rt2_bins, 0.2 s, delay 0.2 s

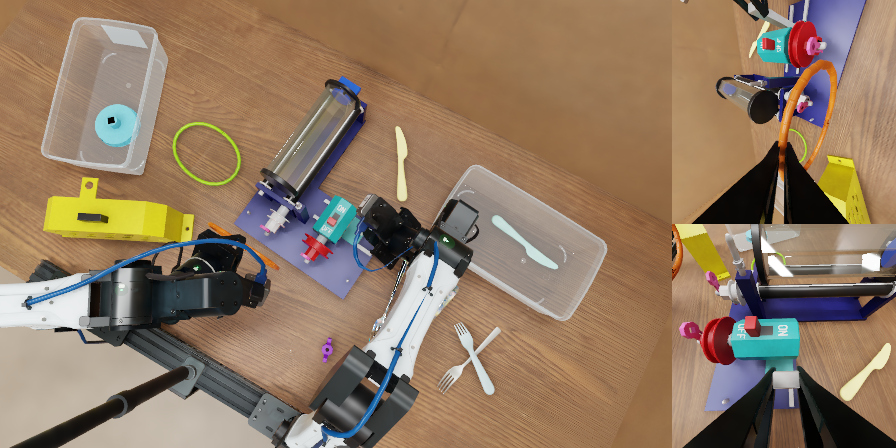R 418 -164 117, 8 73 -68, 99 -11 0, 22. L 268 8 212, 64 -3 -76, -76 3 -64, 6. Camera 271 -180 959, 14 8 -99, 49 -87 0

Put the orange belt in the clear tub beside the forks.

0 127 123 128 128 127 127 255 134 143 144 129 131 135 255
